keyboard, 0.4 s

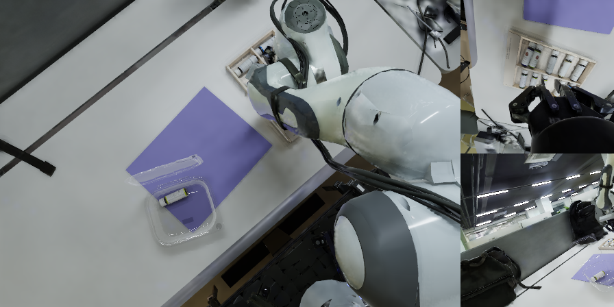R 146 907 319, 6 100 4, -83 3 55, 27. Camera 1001, 0 99 12, 100 0 0

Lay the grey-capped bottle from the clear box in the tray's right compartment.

> a59 r11 s98 k1 q37 l6
